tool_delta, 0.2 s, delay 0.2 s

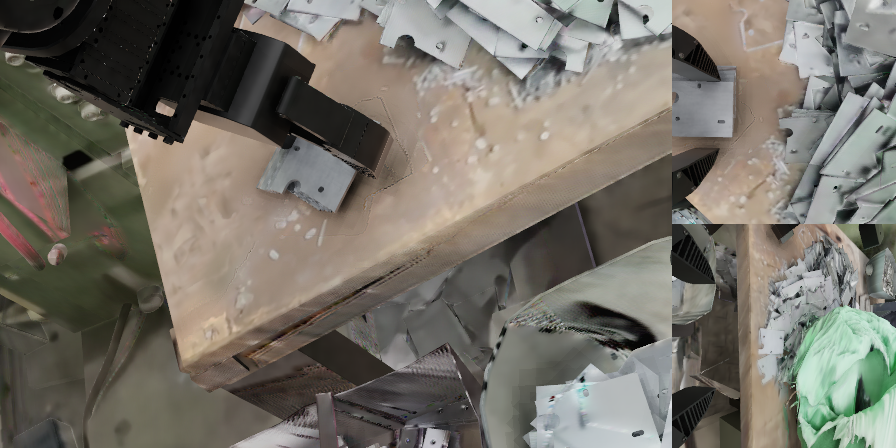R -50 585 298, -22 58 78, 96 0 27, 94. L -352 688 436, 6 99 11, 87 0 -50, 68. Camera 702, -41 80 44, 89 45 0

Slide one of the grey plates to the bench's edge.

L500520495498500500499
